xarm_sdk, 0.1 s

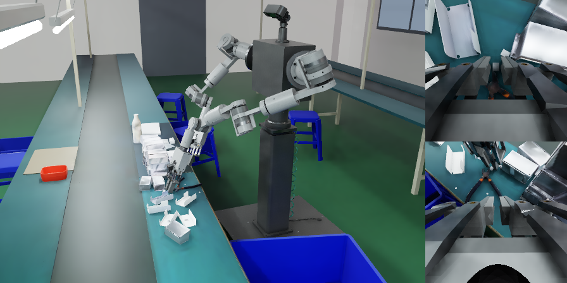R 399 -115 94, 46 34 -82, 58 -81 -1, 9. L 530 -2 18, 39 7 -92, 17 -99 0, 19. Camera 924 1745 915, -31 -89 -34, -94 33 0
right.set_servo_cartesian([398.7, -114.5, 94.0, -179.6, -34.8, 35.2])
right.set_gripper_position(108)
left.set_servo_cartesian([529.6, -1.7, 18.2, 179.9, -23.3, 9.8])
left.set_gripper_position(215)

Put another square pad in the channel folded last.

right.set_servo_cartesian([399.0, -114.4, 94.2, -179.5, -34.9, 35.2])
right.set_gripper_position(106)
left.set_servo_cartesian([529.6, -1.9, 18.2, 179.9, -23.1, 9.7])
left.set_gripper_position(170)
